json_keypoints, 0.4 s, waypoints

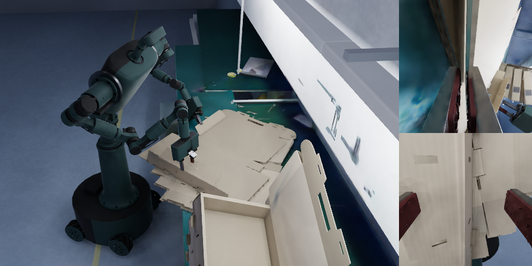R 375 -165 128, 7 -1 -100, -31 -95 -1, 65. L 273 304 53, 66 -57 -49, 49 -16 86, 4. Camera 910 -1477 1277, -28 78 -56, 94 34 0
{"right": {"points": [366.8, -162.8, 248.0, 388.7, -124.0, 128.7, 362.0, -205.2, 128.0]}, "left": {"points": [193.9, 372.3, 111.9, 279.1, 302.0, 63.6, 267.4, 305.8, 43.3]}}

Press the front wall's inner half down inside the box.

{"right": {"points": [367.7, -162.2, 227.0, 388.9, -123.7, 107.4, 362.3, -205.2, 107.2]}, "left": {"points": [194.0, 372.3, 112.0, 278.2, 302.3, 61.9, 268.3, 305.5, 44.8]}}
